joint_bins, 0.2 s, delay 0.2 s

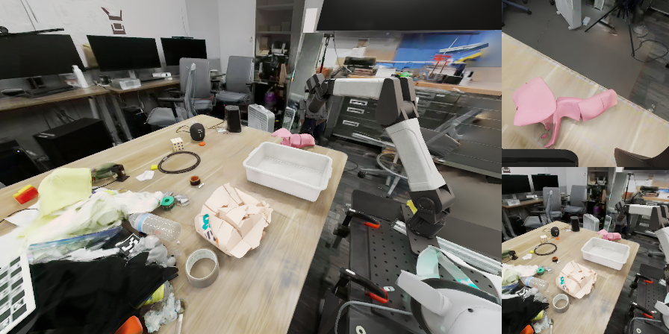R joints -38 136 127 -40 20 18, 437 -396 198, 28 -65 -70, -90 -43 3, 74. Camera 307 530 541, 36 -73 -58, -89 -46 2

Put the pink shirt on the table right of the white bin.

128 127 127 128 128 128 253
